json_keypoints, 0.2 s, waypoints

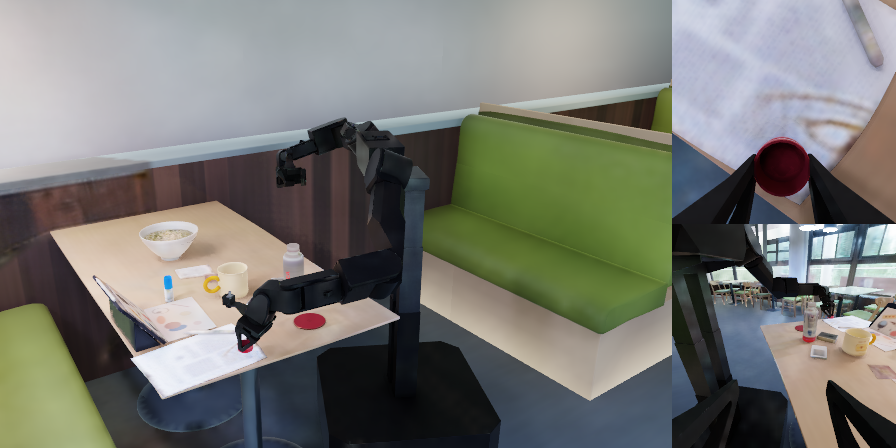R 373 -317 228, -17 99 -2, 99 17 0, 70. L 548 527 41, 37 -19 -91, -47 -88 -1, 39. Base. Camera 476 1932 879, -11 -93 -34, -99 12 0
{"right": {"points": [392.9, -435.1, 230.5, 328.4, -324.3, 228.2, 417.4, -309.2, 227.8]}, "left": {"points": [502.9, 549.5, 149.9, 533.9, 500.6, 40.6, 561.8, 553.0, 41.2]}, "base": [0.0, 0.0, 0.000]}

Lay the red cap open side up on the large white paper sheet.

{"right": {"points": [393.2, -435.0, 230.5, 327.6, -324.5, 228.4, 418.5, -309.0, 228.0]}, "left": {"points": [503.1, 548.8, 142.9, 536.8, 505.9, 33.7, 558.1, 545.9, 33.9]}, "base": [0.0, 0.0, 0.001]}
